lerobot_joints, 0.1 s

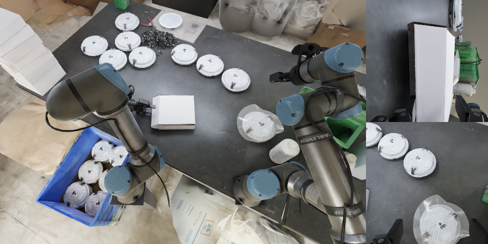R joints -73 -54 -111 -77 82 16, 378 -368 421, 49 -1 -87, -1 -100 1, 88. L joints -53 -115 -121 -93 41 64, 444 217 56, 3 -95 -32, 2 -32 95, 56. Camera -149 45 1041, 46 -1 -89, 2 -100 2
{"right_j1.pos": -72.8, "right_j2.pos": -54.4, "right_j3.pos": -111.4, "right_j4.pos": -77.3, "right_j5.pos": 82.2, "right_j6.pos": 15.5, "right_grip.pos": 100, "left_j1.pos": -53.3, "left_j2.pos": -114.8, "left_j3.pos": -120.9, "left_j4.pos": -93.4, "left_j5.pos": 40.8, "left_j6.pos": 64.5, "left_grip.pos": 64}

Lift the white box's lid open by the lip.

{"right_j1.pos": -72.8, "right_j2.pos": -54.4, "right_j3.pos": -111.4, "right_j4.pos": -77.3, "right_j5.pos": 82.2, "right_j6.pos": 15.5, "right_grip.pos": 100, "left_j1.pos": -52.2, "left_j2.pos": -117.3, "left_j3.pos": -118.6, "left_j4.pos": -100.6, "left_j5.pos": 39.9, "left_j6.pos": 70.8, "left_grip.pos": 64}
